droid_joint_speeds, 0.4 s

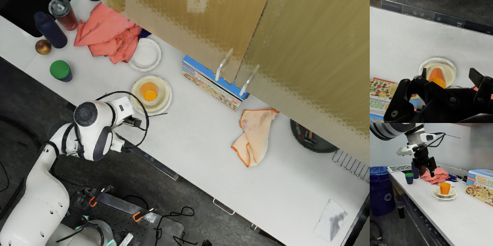R joints -7 -19 11 -146 -4 141 7, 483 22 172, 24 -9 -97, 0 100 -9, 88. Camera 295 -286 1460, 19 7 -98, 36 -93 0

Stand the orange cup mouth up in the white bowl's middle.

[0.00, 0.00, 0.00, 0.00, 0.02, 0.01, -0.02, 0.00]
